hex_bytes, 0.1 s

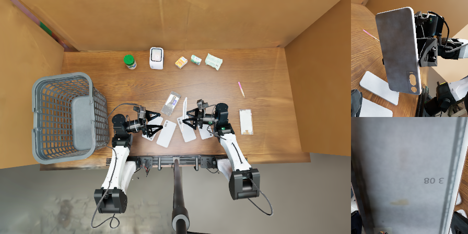R 54 801 118, -98 17 13, 21 77 61, 81. L -87 758 94, 97 7 23, 22 -65 -73, 95. Camera 1019, 0 99 15, 100 0 0

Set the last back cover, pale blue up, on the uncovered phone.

7ED7B584C85F7E57BF30E80081282A7C17E67DD000
